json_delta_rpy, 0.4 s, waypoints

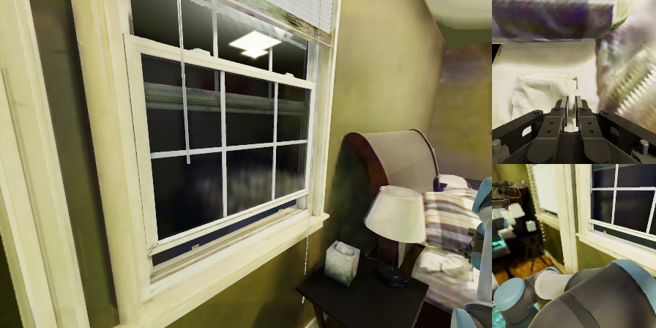R 162 -838 72, 5 -57 -82, -100 -9 0, 9. Camera 228 541 718, 75 -63 -20, -64 -77 0

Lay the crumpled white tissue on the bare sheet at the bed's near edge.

{"arm": {"position": {"x": -1.3, "y": -1.5, "z": -16.0}, "rotation": {"roll": 0.1, "pitch": 0.0, "yaw": 0.1}, "grip": 0.41}}
